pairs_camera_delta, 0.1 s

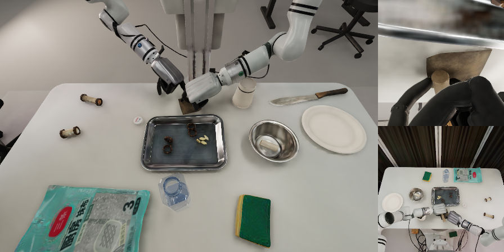R -71 -116 617, 4 43 90, 93 32 -19, 83, tips -42 75 135, -52 144 140, -39 71 78, -49 76 61, -64 78 50. L 24 -90 594, -18 6 98, -97 18 -19, 21, tips 19 96 118, 42 116 141, 33 73 79, 47 77 69, 61 81 58. Camera 469, -4 -54 -84

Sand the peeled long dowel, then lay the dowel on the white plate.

R: position x=+0 y=+0 z=+0 rotation rx=+0.0 ry=-0.1 rz=+0.0 grip=+6 thumb thumb_x=+0 thumb_y=+0 thumb_z=+0 index index_x=+0 index_y=+0 index_z=+0 | L: position x=+8 y=+15 z=-10 rotation rx=-0.1 ry=-1.3 rz=-2.2 grip=-21 thumb thumb_x=+0 thumb_y=+0 thumb_z=+0 index index_x=+0 index_y=+0 index_z=+0 ring ring_x=+0 ring_y=+0 ring_z=+0
